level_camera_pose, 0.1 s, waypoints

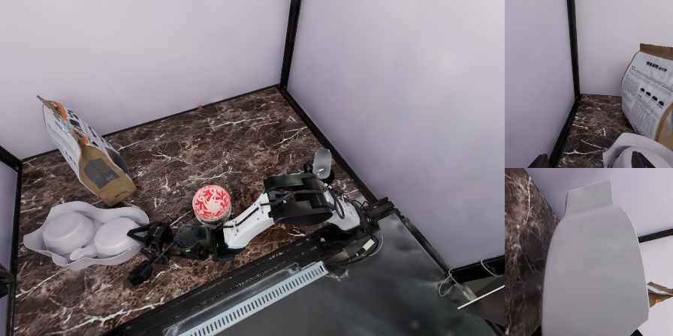R -298 643 195, -99 7 14, -2 -95 30, 51. L -541 492 102, -55 8 83, 83 -1 56, 66. Camera 779, 1 83 55, 100 -1 0
R426661299401507514498405530051 L365623276445508583583499556066

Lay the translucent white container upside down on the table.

R421666296401504516497400508011 L365622276447507584584500554066
